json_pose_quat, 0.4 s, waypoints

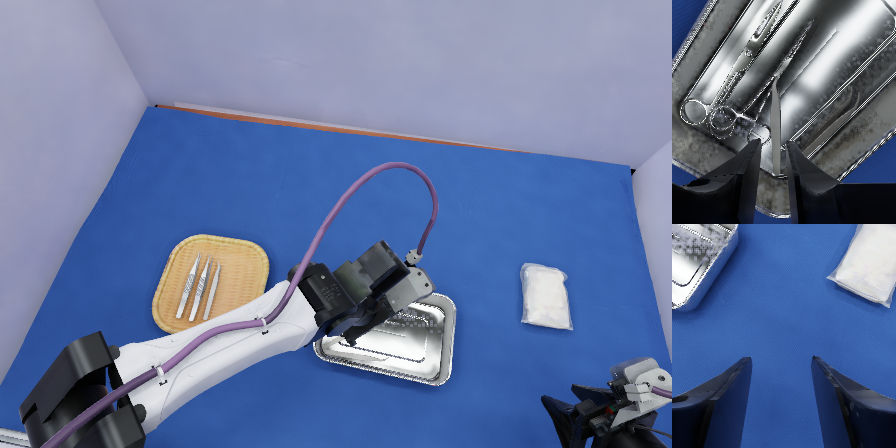R 237 -316 142, 74 40 -54, 47 -88 0, 44. L 310 -15 67, 24 -33 -92, -81 -59 0, 19. Camera 143 -1 749, 45 7 -89, 17 -99 0
{"right": {"position": [0.237, -0.316, 0.142], "rotation": [0.117, -0.852, -0.211, -0.466], "gripper": 0.044}, "left": {"position": [0.310, -0.015, 0.067], "rotation": [0.094, 0.873, -0.442, 0.183], "gripper": 0.019}}

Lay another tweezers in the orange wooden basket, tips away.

{"right": {"position": [0.236, -0.316, 0.142], "rotation": [0.118, -0.852, -0.211, -0.465], "gripper": 0.043}, "left": {"position": [0.308, -0.014, 0.019], "rotation": [0.092, 0.875, -0.439, 0.182], "gripper": 0.018}}
